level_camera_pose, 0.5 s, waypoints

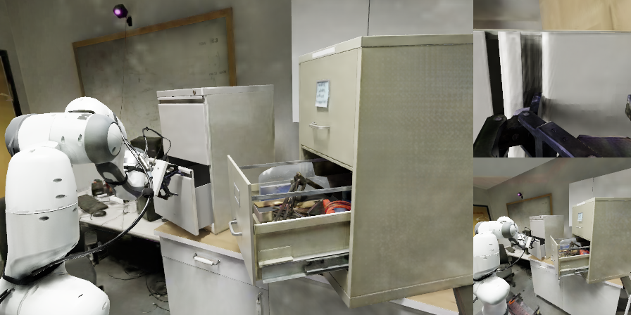R -267 389 1147, 66 47 58, -34 88 -32, 83. Camera 662, -1 24 97, 100 6 0
R433597537566547558466588468083

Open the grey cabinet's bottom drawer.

R425606528564553555462585463083
